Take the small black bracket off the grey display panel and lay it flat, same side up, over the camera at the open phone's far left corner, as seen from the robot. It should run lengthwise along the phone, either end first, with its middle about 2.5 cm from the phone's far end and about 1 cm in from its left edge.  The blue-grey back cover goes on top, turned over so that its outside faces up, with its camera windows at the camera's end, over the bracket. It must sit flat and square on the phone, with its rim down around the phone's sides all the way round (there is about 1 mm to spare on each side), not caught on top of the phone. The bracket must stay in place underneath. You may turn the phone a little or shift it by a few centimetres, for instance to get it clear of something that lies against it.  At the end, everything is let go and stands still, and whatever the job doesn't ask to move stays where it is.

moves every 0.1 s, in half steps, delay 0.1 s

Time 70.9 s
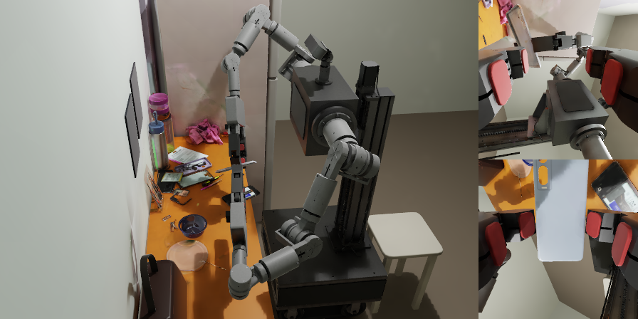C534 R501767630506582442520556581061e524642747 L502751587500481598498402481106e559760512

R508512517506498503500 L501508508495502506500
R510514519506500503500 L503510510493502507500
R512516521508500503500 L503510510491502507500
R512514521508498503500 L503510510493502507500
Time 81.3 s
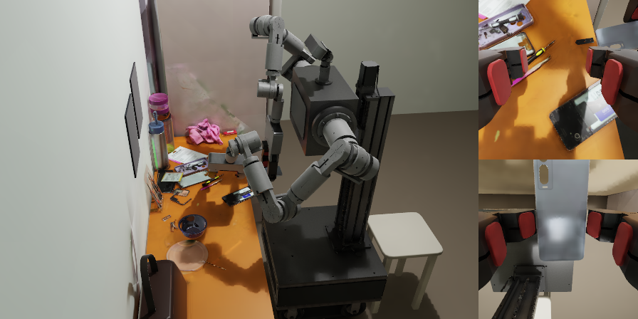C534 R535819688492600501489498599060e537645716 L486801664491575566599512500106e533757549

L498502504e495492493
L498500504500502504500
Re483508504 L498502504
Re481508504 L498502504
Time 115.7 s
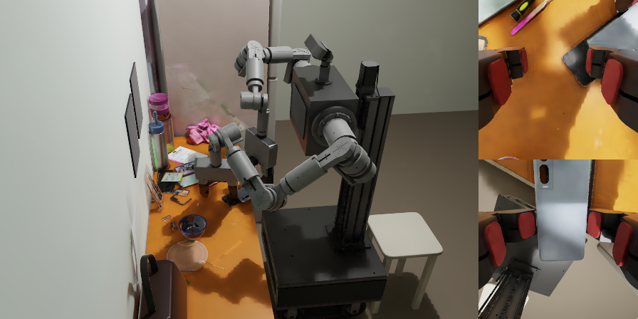C534 R521813651495600501445496584059e515671711 L479809638500589545599505490106e523740546

L498506498
L498502496
L499502494
L501502494
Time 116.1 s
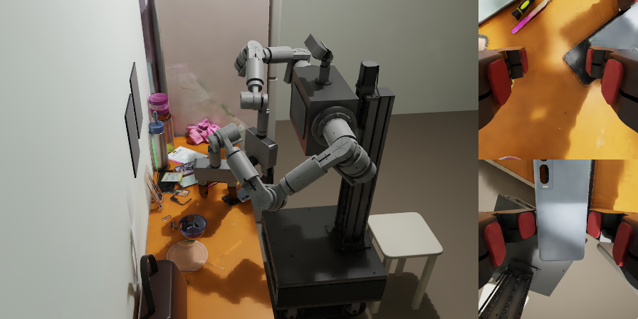C534 R521813651495600501445496584059e515671711 L478810637500589545599505490106e523741545

L500500496
L500500496
L502500496
L503500494
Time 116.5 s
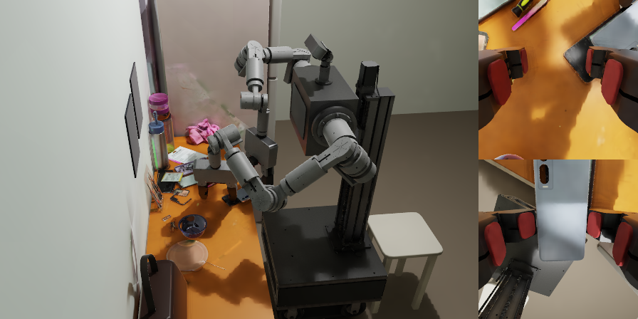C534 R521813651495600501445496584059e515671711 L478810637500589545599505491106e524741545

L503500494
L502500496
hold
L502500496
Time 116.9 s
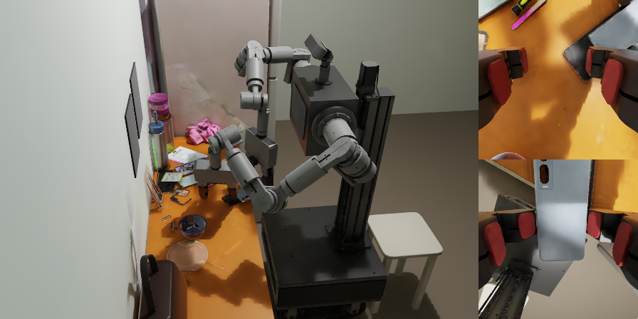C534 R521813651495600501445496584059e515671711 L478810636500589545599505490106e524741544

L502500496
L502500496
L502500496
L503500494
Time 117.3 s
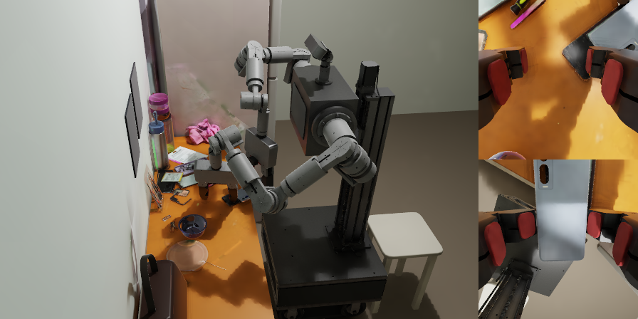C534 R521813651495600501445496584059e515671711 L479810635500589545599505490106e524741543

L502500496
hold
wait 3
L497496508
L494488515
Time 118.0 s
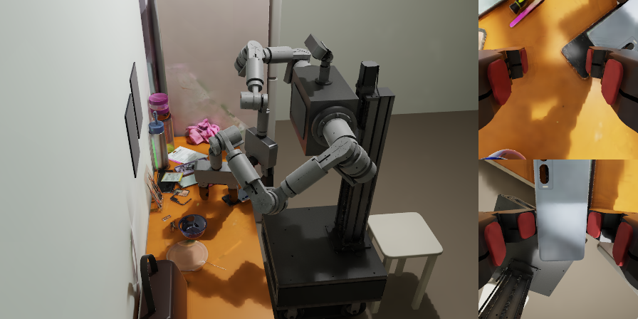C534 R521813651495600501445496584059e515671711 L479810635500589545599505491106e524741543

L496494516
L496500514
L499504512
L499504510
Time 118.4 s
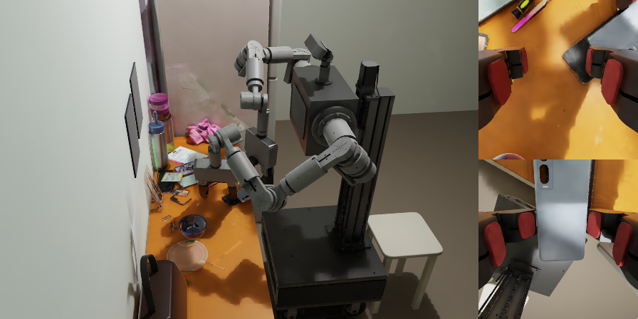C534 R521813651495600501445496584059e515671711 L478809637500589545599505491106e523741545

L500506504
L500506498
L498504498
L500504496
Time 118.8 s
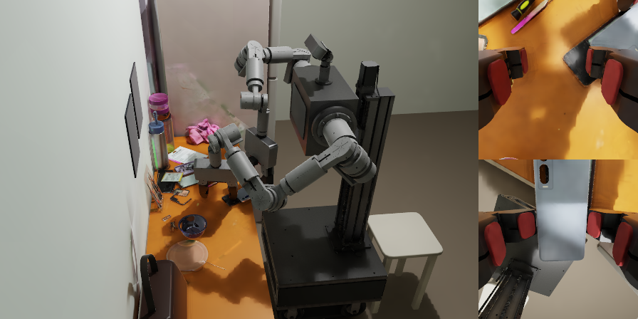C534 R521813651495600501445496584059e515671711 L478810638500589546599505491106e523741546

L501502494
L501502492
L503500494
L502500496
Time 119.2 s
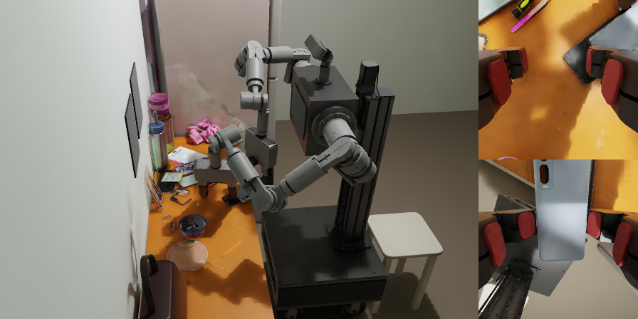C534 R521813651495600501445496584059e515671711 L478810637500589546599505491106e524741545

L500500496
L501500494
L503500494
L502500496
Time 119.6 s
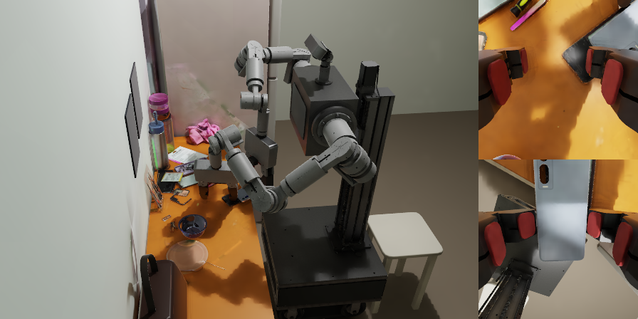C534 R521813651495600501445496584058e515671711 L479810636500589546599505491106e524741544

L500500496
L501500494
L503502494
L502502496
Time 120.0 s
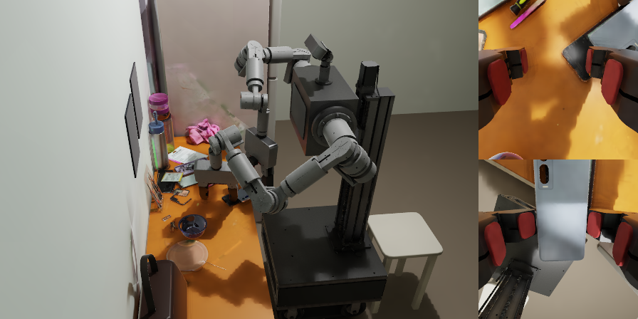C534 R521813651495600501445496584058e515671711 L479810636500589546599505491106e524742543

L500500496
hold
hold
hold
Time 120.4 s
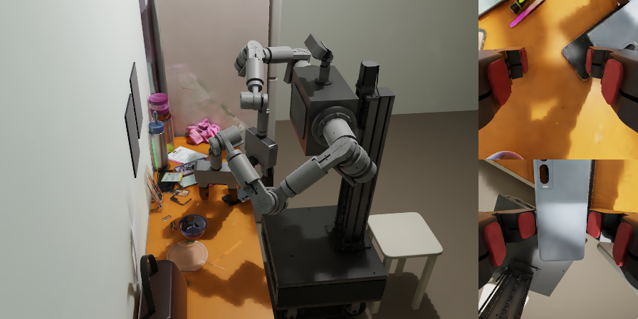C534 R521813651495600501445496584058e515671711 L479810635500589546599505491106e524742543

hold
L500500498
L500500496
L498492496
L496484498
L505486491
L508488485
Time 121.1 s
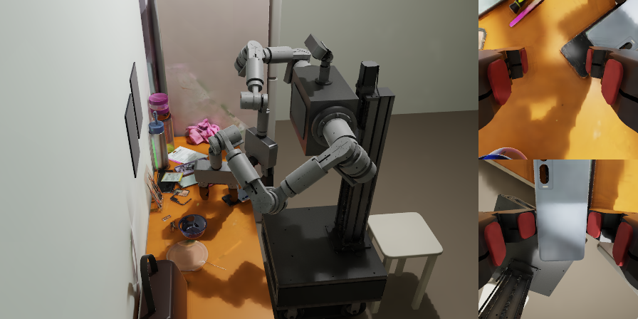C534 R521813651495600501445496584058e515671711 L479808633500589545599505490106e524741542

L510492483
L510492485
L510494487
L507496491
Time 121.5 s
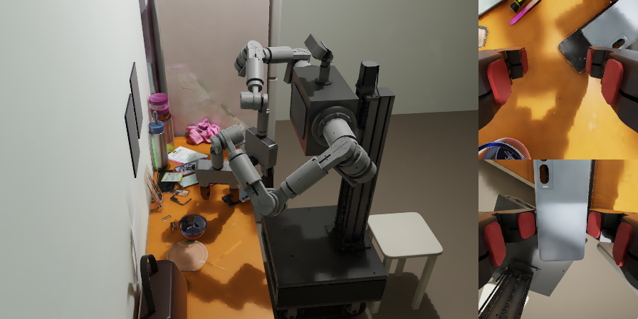C534 R521813651495600501445496584058e515671711 L481806631500589545599505490106e525741540

L507496491
L507496491
L507498491
L507498491
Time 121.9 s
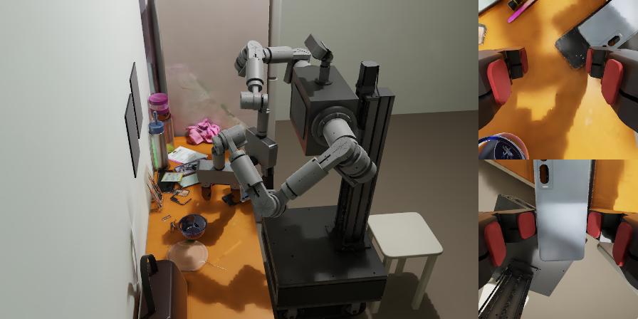C534 R521813651495600501445496584058e515671711 L483805629500589545599505490106e525742538

L507498491
L505498492
L505500494
L505498494
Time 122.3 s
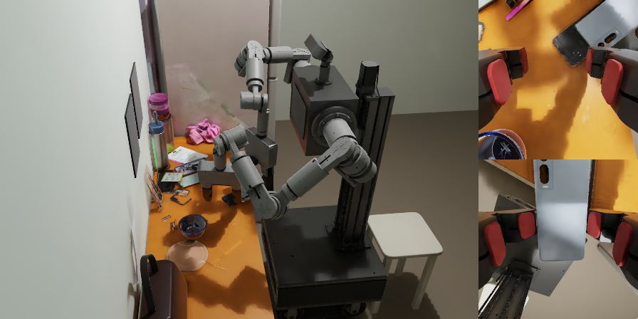C534 R521813651495600501445496584058e515671711 L484805627500589545599505490106e526742536

L505498494
L503498494
L502500496
L502500496
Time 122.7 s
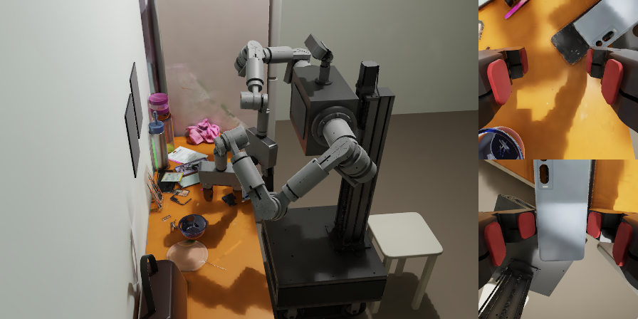C534 R521813651495600501445496584058e515671711 L484805626500589545599505490106e526742536

L502498496
L502498496
L504498496
L502500496
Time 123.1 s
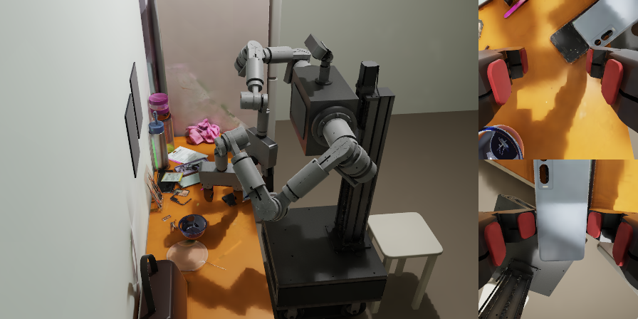C534 R521813651495600501445496584058e515671711 L485805625500589545599505490106e527742535

L502500496
L502498496
L502498496
L502500496
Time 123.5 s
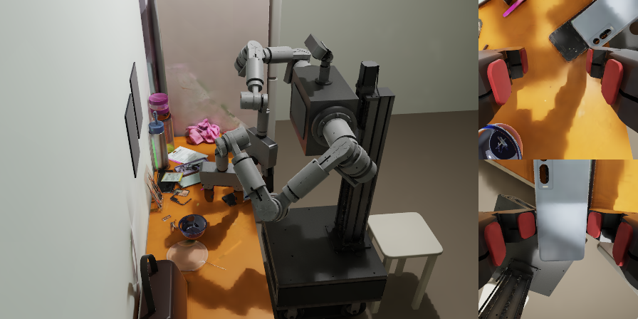C534 R521813651495600501445496584058e515671711 L485804625500589545599505490106e527743534

hold
hold
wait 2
R490494497500498502500
R481490494
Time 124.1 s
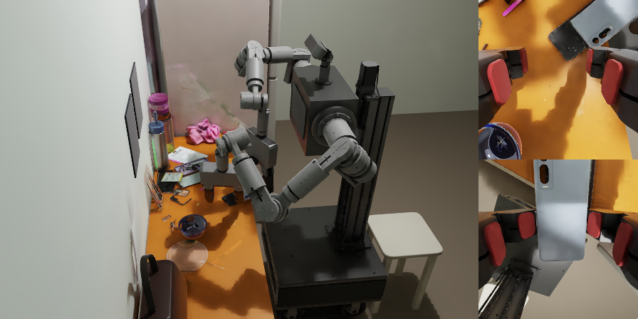C534 R520813651495600501445496583058e514671711 L486804624500589545599505490106e527743534

R477488491
R477494491498502500500
R479498492
R479500492
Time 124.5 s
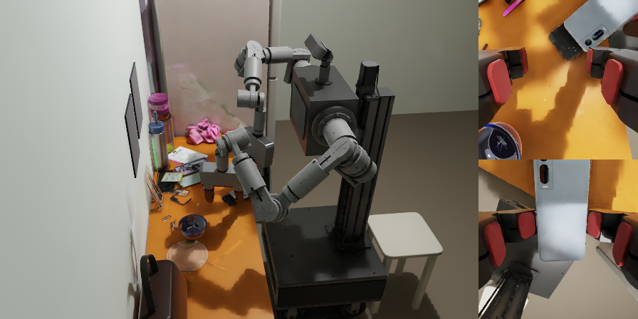C534 R515811649494600500445496584058e514672711 L486804624500589545599505490106e527743534

R481500492500500502500e507496495
R485502494e507494495
R489500495
R489500495
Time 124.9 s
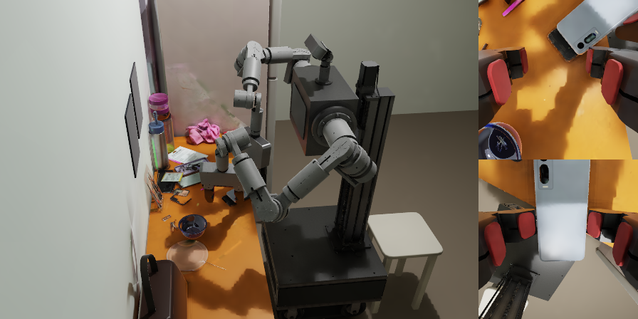C534 R511811647493600500446496584058e514673711 L486804624500589545599505490106e527743534

R490502497
R488502497e502498500
R490500497500500502500e502496498
R491500495
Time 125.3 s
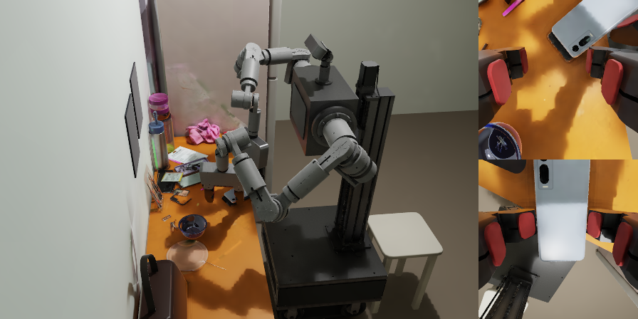C534 R509811646493600500445496584058e513674711 L486804624500589545599505490106e527743534

R492502497
R492502497e504494498
R494500497e506490499
R494500497e504492498
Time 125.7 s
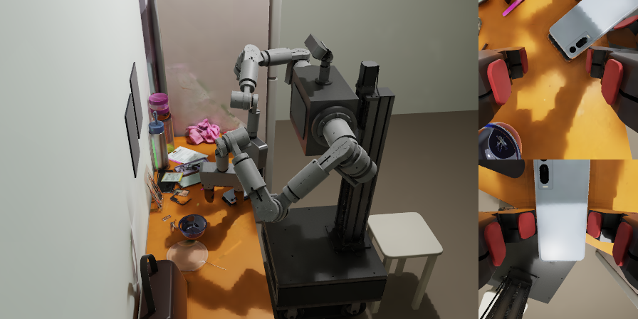C534 R508812646493600500445496584058e512676711 L486804624500589545599505490106e527743534

R494502497e504494498
R494502497e504494498
R494500499e504494498
R496500500e504494498
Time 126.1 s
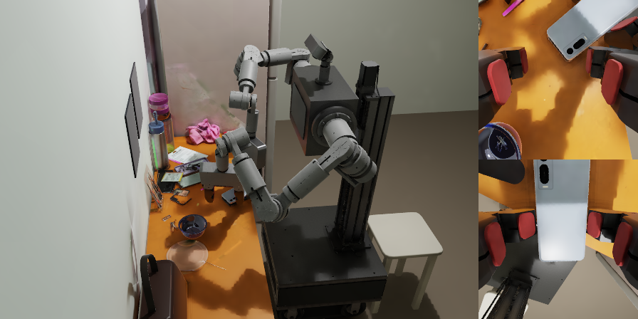C534 R507811646493600499446496584058e512676711 L486804624500589545599505490106e527743534

R498502498e504494498
R500504500e504494498
R500504500500500502500e506492499
R500504500e504492498
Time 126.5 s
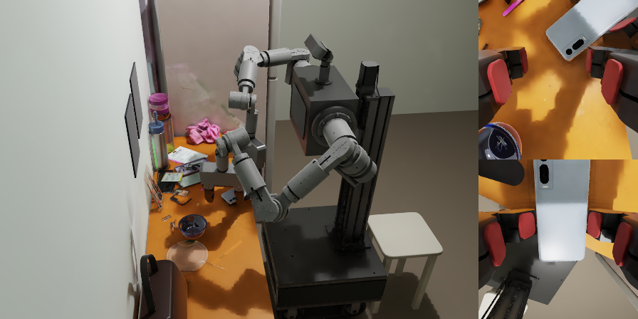C534 R506812646492600499445496584058e512677711 L486804624500589545599505490106e527743534

R500504500
R502506500
R502506500
Re506492499
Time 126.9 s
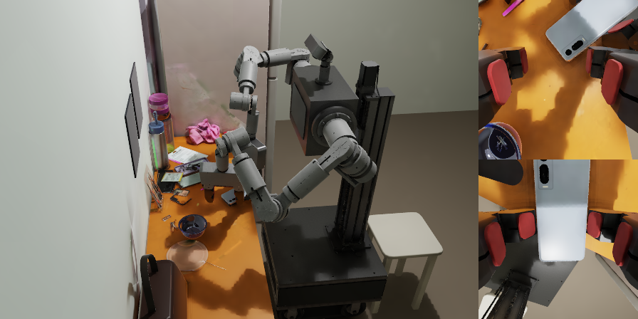C534 R507813645492600499445496584058e511677711 L486804624500589545599505490106e527743534

Re508488499
Re508486499
Re508486499
Re508486499
R500502500
R500504500
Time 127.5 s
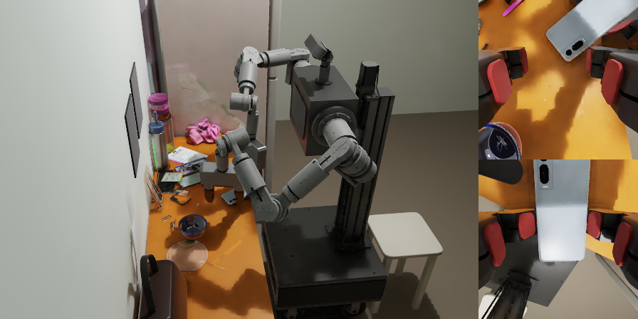C534 R507813645492600499445496584058e511678711 L486804624500589545599505490106e527743534

hold
R500504500e506490499
R500504500e506490499
R500504500
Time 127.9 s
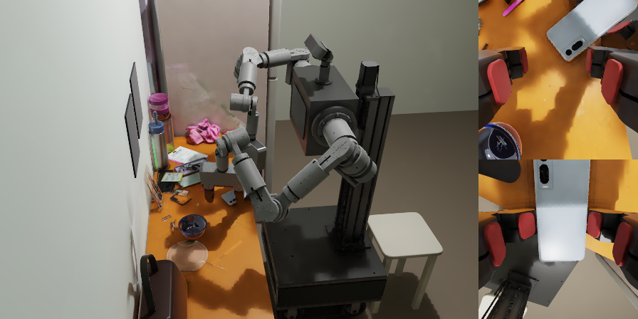C534 R507814646492600499446496584058e511679711 L486804624500589545599505490106e527743534

R500504500
R500506500e502498498
Re504494498
hold
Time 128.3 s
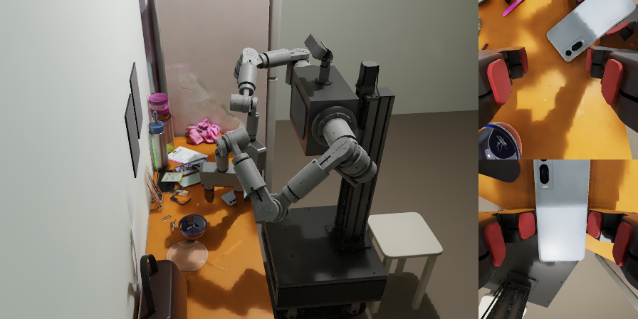C534 R507815646492600499446496584058e510679711 L486804624500589545599505490106e527743534

hold
Re504492498
Re506488499
Re506488499
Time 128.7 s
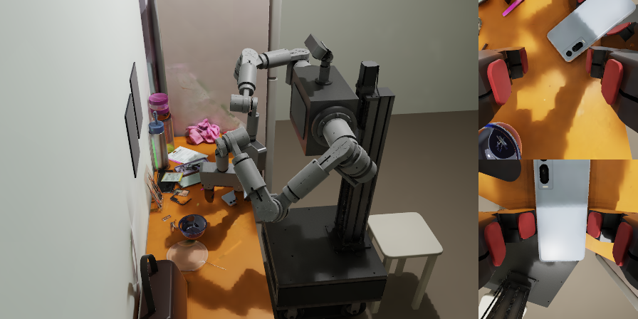C534 R507815646492600499445496584058e510680711 L486804624500589545599505490106e527743535

L493500509
L484500518
L480500520
L479498522
L486498515
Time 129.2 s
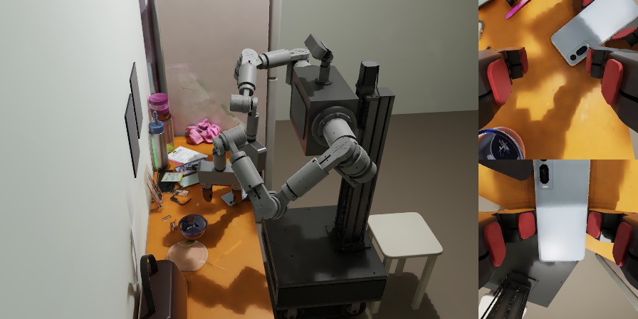C534 R507815646492600499445496584058e510680711 L483805628500589545600504491106e525741537

L486500515
L484500518
L482500520
L482500518
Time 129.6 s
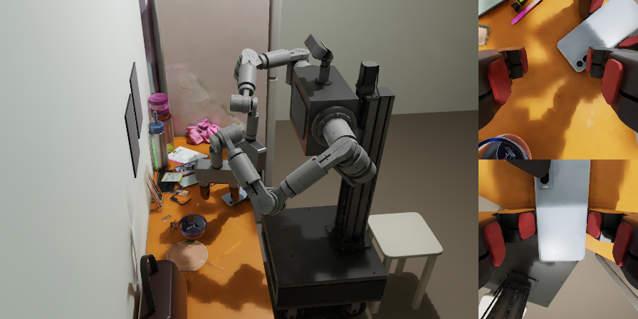C534 R507815646492600499445496584058e510680711 L479805631500589545600504491106e524740541

L484500516
L491500511
L491500509
L491504509
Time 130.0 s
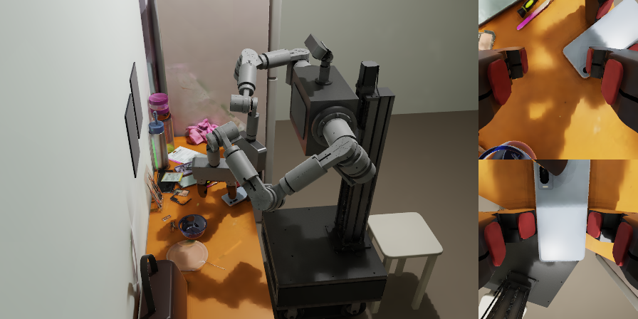C534 R507815646492600499445496584058e510680711 L477805634500589545600504491106e522738544

L489504511
L491502511
L491502509
L493502507
